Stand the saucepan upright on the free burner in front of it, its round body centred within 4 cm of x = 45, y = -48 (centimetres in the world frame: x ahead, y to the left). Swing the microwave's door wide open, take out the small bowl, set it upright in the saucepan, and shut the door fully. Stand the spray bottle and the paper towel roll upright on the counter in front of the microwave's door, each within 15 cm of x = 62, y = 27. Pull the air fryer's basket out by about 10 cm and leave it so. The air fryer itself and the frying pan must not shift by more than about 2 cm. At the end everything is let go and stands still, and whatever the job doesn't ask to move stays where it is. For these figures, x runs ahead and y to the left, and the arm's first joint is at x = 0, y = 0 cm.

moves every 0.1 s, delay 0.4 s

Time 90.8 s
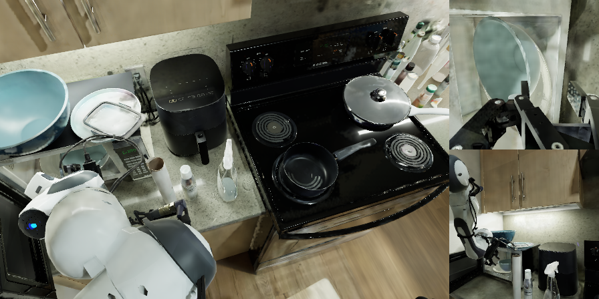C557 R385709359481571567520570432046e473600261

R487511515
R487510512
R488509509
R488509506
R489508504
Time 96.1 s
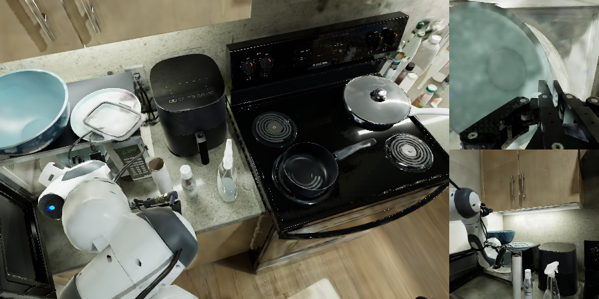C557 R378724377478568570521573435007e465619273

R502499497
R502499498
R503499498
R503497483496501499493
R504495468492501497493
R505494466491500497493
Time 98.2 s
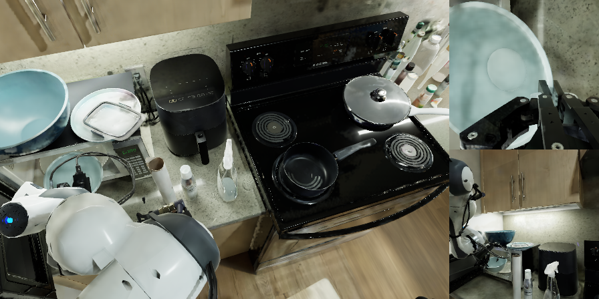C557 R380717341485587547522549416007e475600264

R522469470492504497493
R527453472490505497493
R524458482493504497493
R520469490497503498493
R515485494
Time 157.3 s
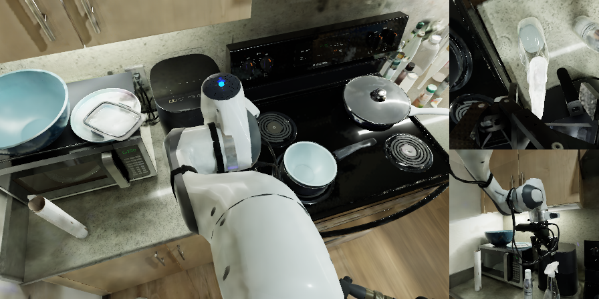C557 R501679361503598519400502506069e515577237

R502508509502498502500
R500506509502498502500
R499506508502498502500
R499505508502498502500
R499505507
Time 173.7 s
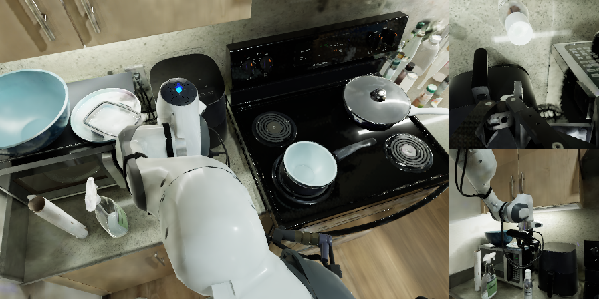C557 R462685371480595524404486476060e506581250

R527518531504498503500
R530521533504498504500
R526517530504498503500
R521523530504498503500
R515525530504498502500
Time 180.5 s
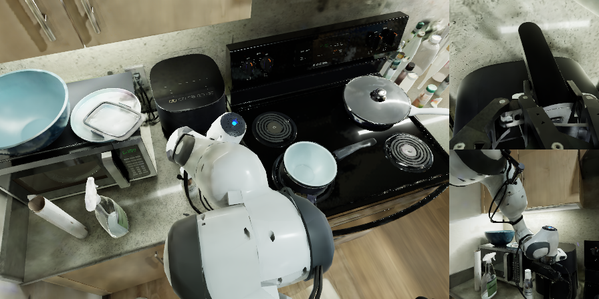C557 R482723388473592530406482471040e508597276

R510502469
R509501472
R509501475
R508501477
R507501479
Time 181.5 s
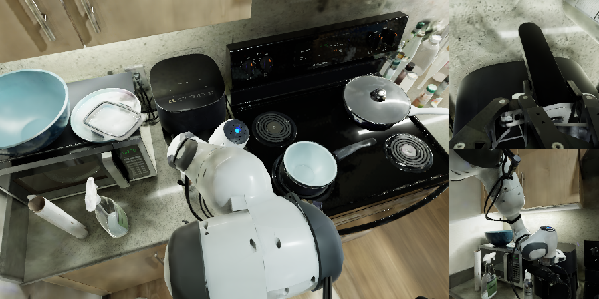C557 R483723382473592529406482470040e509594273

R502501497
hold
R501500502
R501500502
R501500502499501501514
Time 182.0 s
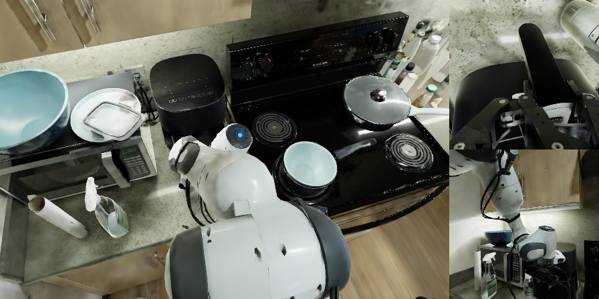C557 R485723377473592528407482470040e510592271

R501500502499501501514
R501500502499501501514
R500499504500501500507
R495497507
R493496508
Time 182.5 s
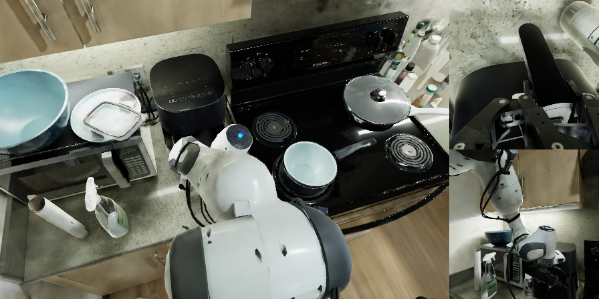C557 R485724376473592527406481470043e510592271

R494496508
R495497507
R498499505
R500501503
R502502502
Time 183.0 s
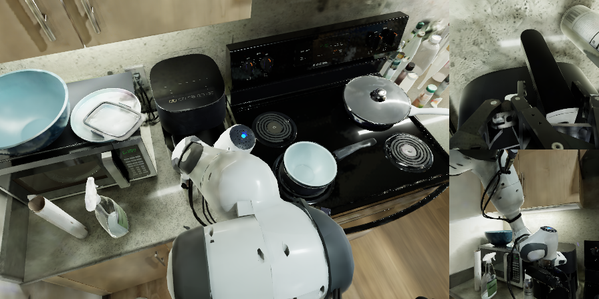C557 R486724376472592526406480472052e511592271

R507487497
R511472492
R515452486500500499535
R516436479500499500535
R516427475499499501532
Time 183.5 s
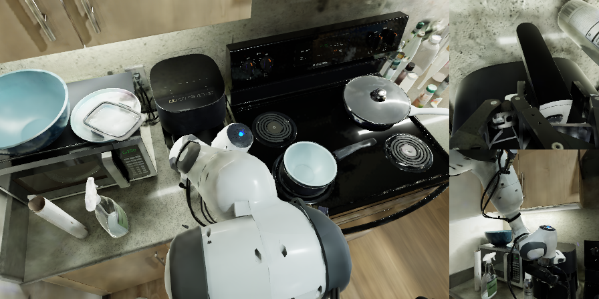C557 R485723377472592527406480471052e510591270

R516423474498499501522
R515427476498499500513
R514432478
R509456481
R505478484
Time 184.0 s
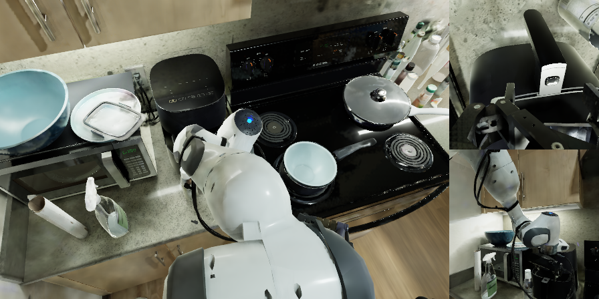C557 R490705377473592529406481471080e512585261

R503495487
R502504489
R502505492
R501501495
R499498498
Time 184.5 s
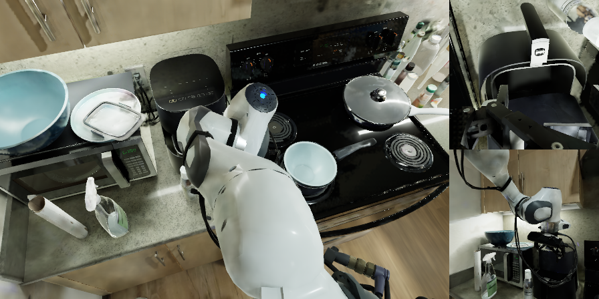C557 R494684374473592529406482471087e514579247

R498496499
R499496500
R499497500
hold
hold
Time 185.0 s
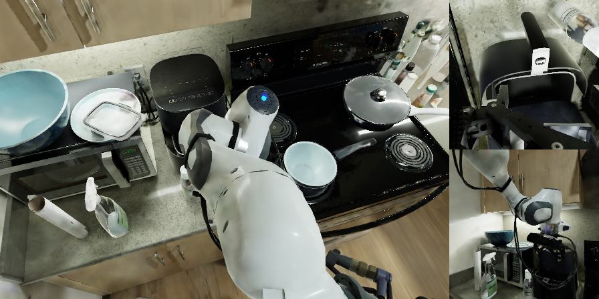C557 R495686372473593527406481471087e514579246

hold
hold
hold
hold
hold
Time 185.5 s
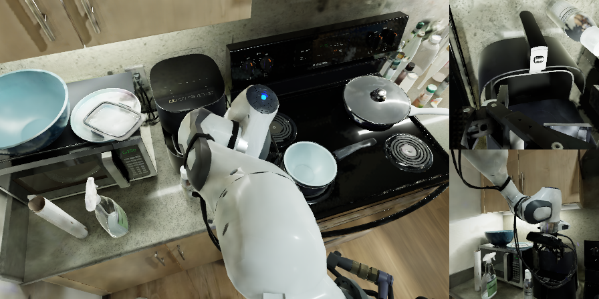C557 R494685372473592527406481471087e514579246

hold
hold
hold
hold
hold
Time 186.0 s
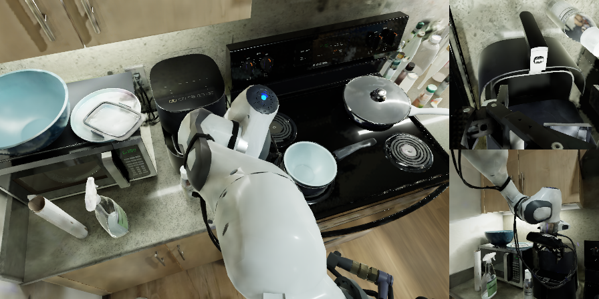C557 R494685372473592527406481471087e514579246

hold
hold
hold
hold
hold
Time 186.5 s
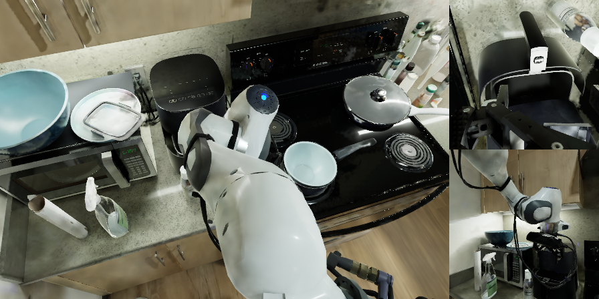C557 R494685372473592527406481471087e514579246

done
